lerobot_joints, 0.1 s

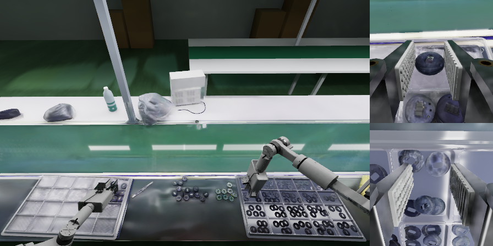R joints -69 79 69 -75 34 82 -60, 472 -303 39, 1 0 -100, 100 -1 1, 35. L joints 84 84 -42 -66 61 39 -113, 504 373 56, 83 -3 -56, -4 -100 0, 27. Torso joints 334. Base. Camera 59 1 875, 74 1 -68, 1 -100 0
{"right_j1.pos": -68.6, "right_j2.pos": 79.2, "right_j3.pos": 68.8, "right_j4.pos": -75.0, "right_j5.pos": 33.5, "right_j6.pos": 81.7, "right_j7.pos": -59.6, "right_grip.pos": 43, "left_j1.pos": 84.3, "left_j2.pos": 84.1, "left_j3.pos": -42.0, "left_j4.pos": -65.8, "left_j5.pos": 61.1, "left_j6.pos": 38.8, "left_j7.pos": -113.3, "left_grip.pos": 33, "t1.pos": 334.0, "forward.pos": 0.0, "left.pos": 0.0, "turn_left.pos": 0.0}

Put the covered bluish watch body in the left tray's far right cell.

{"right_j1.pos": -68.6, "right_j2.pos": 79.5, "right_j3.pos": 68.7, "right_j4.pos": -74.4, "right_j5.pos": 33.3, "right_j6.pos": 81.2, "right_j7.pos": -59.8, "right_grip.pos": 43, "left_j1.pos": 84.0, "left_j2.pos": 84.3, "left_j3.pos": -41.9, "left_j4.pos": -64.8, "left_j5.pos": 61.8, "left_j6.pos": 38.5, "left_j7.pos": -114.3, "left_grip.pos": 28, "t1.pos": 334.0, "forward.pos": 0.0, "left.pos": 0.0, "turn_left.pos": 0.0}
